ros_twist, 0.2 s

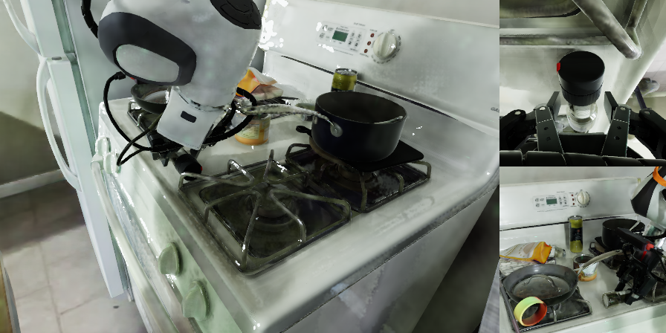R 452 131 23, 1 53 -85, -100 6 2, 59. Camera 227 -363 342, 54 66 -53, 79 -61 5

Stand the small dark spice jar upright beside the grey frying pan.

twist: {linear: {x: 0.000, y: 0.000, z: 0.000}, angular: {x: 0.00, y: 0.00, z: 0.00}}
gripper: {position: 0.018}
